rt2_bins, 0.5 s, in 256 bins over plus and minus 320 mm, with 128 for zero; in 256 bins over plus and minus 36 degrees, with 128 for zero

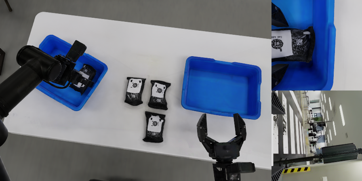R 399 -238 273, 98 17 10, 18 -98 -12, 103. L 525 289 17, 23 -17 -96, -39 -92 7, 80. Camera 145 2 1110, 31 5 -95, 14 -99 0

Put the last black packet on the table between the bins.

0 128 128 128 128 128 128 0 128 128 129 128 128 128 188
